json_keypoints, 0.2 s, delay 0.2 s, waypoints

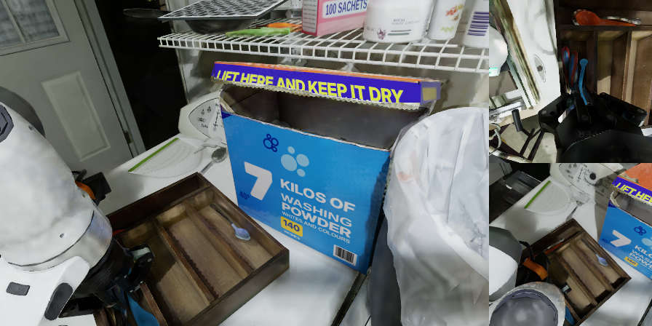R 250 -190 30, 14 16 -98, 96 -27 9, 15. Camera 202 -516 433, 60 56 -56, 63 -77 -9
{"arm": {"points": [232.7, -209.6, 147.1, 232.7, -185.4, 28.2, 266.7, -194.9, 31.6]}}

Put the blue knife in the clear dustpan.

{"arm": {"points": [234.2, -209.7, 145.9, 235.8, -186.2, 27.0, 269.1, -196.1, 30.6]}}
